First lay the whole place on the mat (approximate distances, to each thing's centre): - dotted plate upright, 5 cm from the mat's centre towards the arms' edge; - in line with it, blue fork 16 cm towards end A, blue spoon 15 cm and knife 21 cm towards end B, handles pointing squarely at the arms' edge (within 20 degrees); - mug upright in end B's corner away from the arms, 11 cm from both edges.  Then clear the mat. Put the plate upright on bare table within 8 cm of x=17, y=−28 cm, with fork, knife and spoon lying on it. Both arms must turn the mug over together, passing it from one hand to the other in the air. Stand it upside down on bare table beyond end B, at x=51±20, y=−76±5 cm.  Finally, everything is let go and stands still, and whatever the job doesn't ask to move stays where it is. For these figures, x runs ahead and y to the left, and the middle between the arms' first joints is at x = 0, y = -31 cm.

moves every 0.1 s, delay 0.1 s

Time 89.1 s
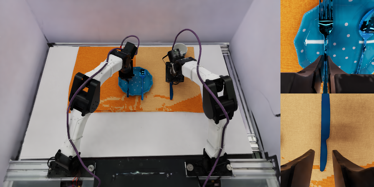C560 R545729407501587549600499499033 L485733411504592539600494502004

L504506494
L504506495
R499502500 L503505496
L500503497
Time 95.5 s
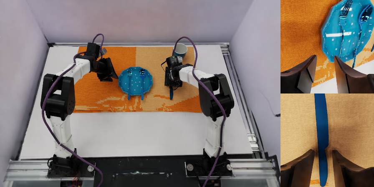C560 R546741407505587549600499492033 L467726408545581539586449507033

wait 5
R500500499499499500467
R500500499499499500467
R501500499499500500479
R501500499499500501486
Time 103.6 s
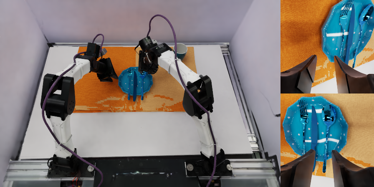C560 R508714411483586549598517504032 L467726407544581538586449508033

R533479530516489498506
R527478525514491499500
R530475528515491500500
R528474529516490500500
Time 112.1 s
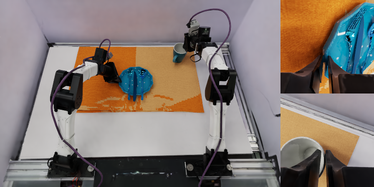C560 R566719461469554578593501536008 L473740413546581538585449507008

R502500500500500499492 L499498499500500501493
R502500500500500499492 L499498499500500501493
L499498499
L499498499
L499498499
L499498499
L499498499
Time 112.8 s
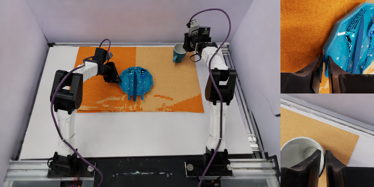C560 R566719461469555578593501536008 L473740412545581538586449507008

L499498499
hold
L499498499
hold
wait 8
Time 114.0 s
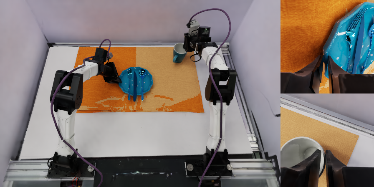C560 R566719461469555578593501536008 L473740412545581537586449507008

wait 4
R500492497 L500493501
R500485494 L500487501501500498493
R501470489 L500478501
R501456484 L501468502502500496493
R501442479 L503461504503500495493
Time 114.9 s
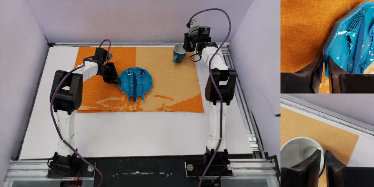C560 R566719461470556577593500536008 L472739410543583535587451509008

R500427477 L505455507505500493493
R498428484505500503492 L508457512506501492493
R497426491509500503493 L509461516508501492493
R496431497511500504493 L510465519509501491494
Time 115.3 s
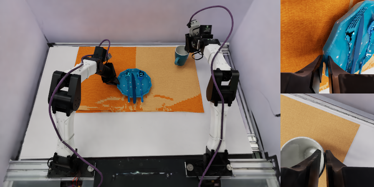C560 R567715454471563572593501536008 L471736407541586531588454511008

R496438498510500504493 L511466520510500491494
R496442498509500504493 L511467520510500490494
R496442498509500504493 L511467520510500490494
R496440498510500504493 L511467520510500491494
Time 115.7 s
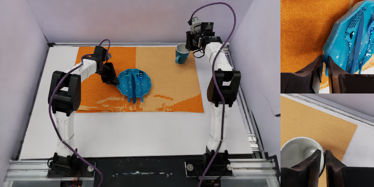C560 R567710453471563572593501536008 L470736407541586531588454511008

R497441498510501504493 L511468519510501491494
R497443499510500504493 L512471516509501491494
R497444500511500504493 L513478511507501492494
R496444501511500504493 L512487506504501493494
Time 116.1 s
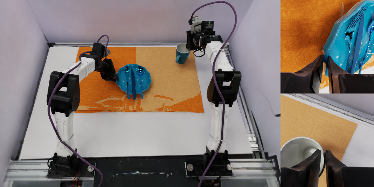C560 R567709452471563572593501536008 L471729411543582537587451508008

R496447501511500504493 L510496503501501494494
R496447501511500504493 L506502500499501497494
R496449501511500504493 L504504499
R497457502509500504493 L502505499
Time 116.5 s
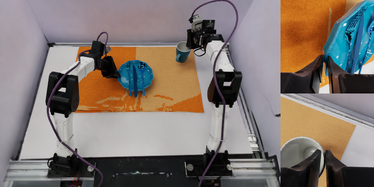C560 R567703452471561574593500536008 L473727412547579539584447506008

R497471502507500503493 L500506500
R497489504504500503493 L499506500
R499506502 L499507499
R500515501497501501493 L499507499
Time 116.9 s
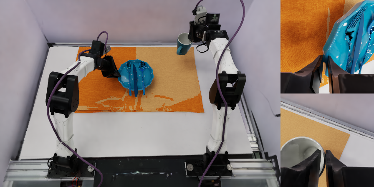C560 R566691453469553579593499536008 L473726412548579539584446506008

R501517500496501500493 L499508498
R501517500496500500493 L499507498
R501516500497500499493 L499508498
R501516500497500499493 L499507498
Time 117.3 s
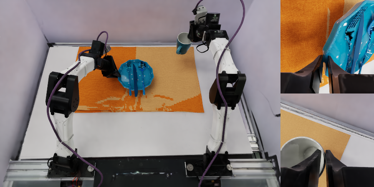C560 R566691453469552579593500536008 L473726412548579539584446506008

R501515500497500499493 L499506499
R501510501 L499504499
R501507502 L499502499
R501507501
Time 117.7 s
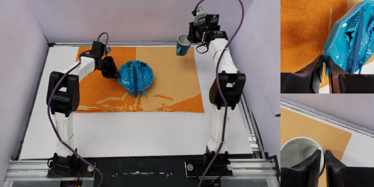C560 R566694453469554578593501536008 L473728412547580538584447507008

R501505501
hold
hold
R501498500
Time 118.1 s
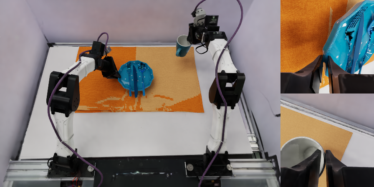C560 R566695453469555578593501536008 L473728412547580538584447507008

hold
R501498500
R493498492 L499499491
R485497484 L498498483
R474495473 L498498472
R466480466 L498493465
R458459468508500501493 L500484467504500499494
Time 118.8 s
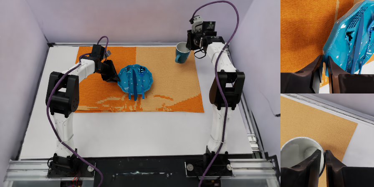C560 R565706447471562573594502535008 L472732406546582534585448510008

R455448470511500502493 L502478469507500499494
R458450471511501503493 L503478469508500499494
R463462469509502503493 L503483464507500499494
R474473477506503503493 L502489473505499500494
